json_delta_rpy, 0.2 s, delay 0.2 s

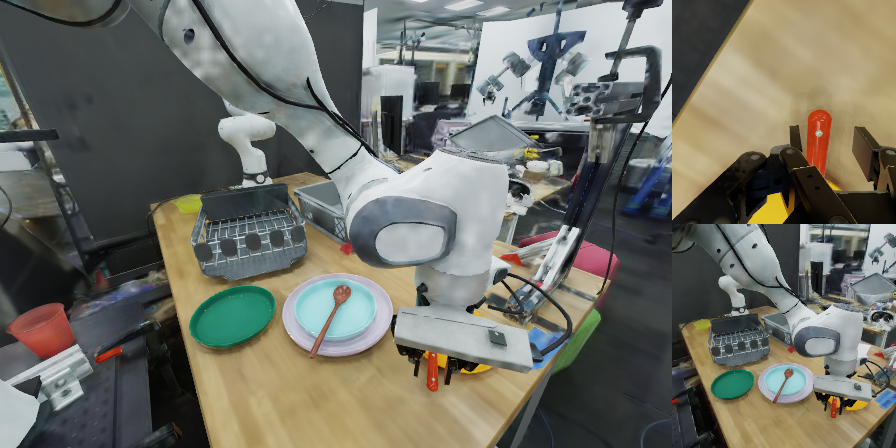R 571 -283 42, -3 0 -100, -59 81 1, 42. Camera 293 -439 447, 51 75 -43, 81 -58 -5

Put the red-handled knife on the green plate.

{"arm": {"position": {"x": -0.4, "y": 0.0, "z": 0.5}, "rotation": {"roll": 0.2, "pitch": 0.2, "yaw": 0.1}}}
